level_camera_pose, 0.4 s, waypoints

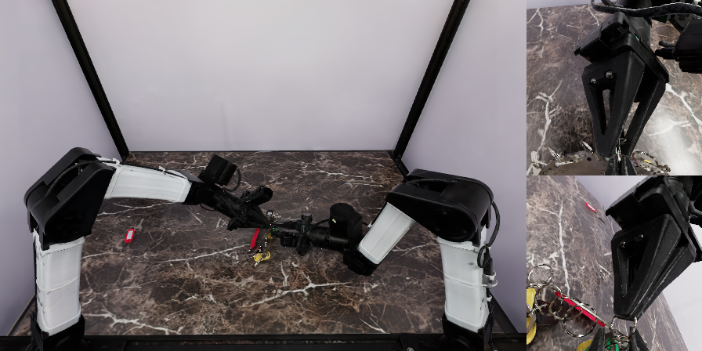R 34 578 449, -94 14 32, 11 -75 65, 20. L 5 563 453, 85 50 -17, -18 -2 -98, 2. Camera 656, 0 65 76, 100 0 0
R509645362406514532511425565020 L501641363585550483482498402002

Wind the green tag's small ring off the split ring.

R509645361406515531510425565030 L501641364585551484483498402000
